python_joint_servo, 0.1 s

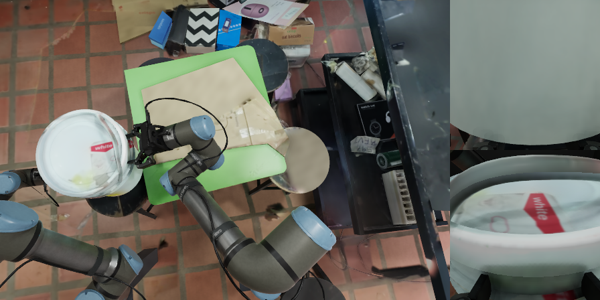R joints -56 -109 -102 -13 140 -36, 509 131 330, -4 91 -42, 100 4 0, 87. L joints -43 -130 -99 -110 45 165, 498 366 44, 4 -97 -22, -100 -5 1, 61. Camera 296 -139 1227, 20 -7 -98, -11 -99 5
right.servo_j([-0.971, -1.897, -1.789, -0.222, 2.446, -0.634])
right.gripper.move(0.087)
left.servo_j([-0.754, -2.275, -1.732, -1.921, 0.788, 2.882])
left.gripper.move(0.061)

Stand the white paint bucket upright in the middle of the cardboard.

right.servo_j([-1.002, -1.891, -1.795, -0.240, 2.464, -0.648])
left.servo_j([-0.794, -2.272, -1.729, -1.919, 0.764, 2.868])
left.gripper.move(0.062)
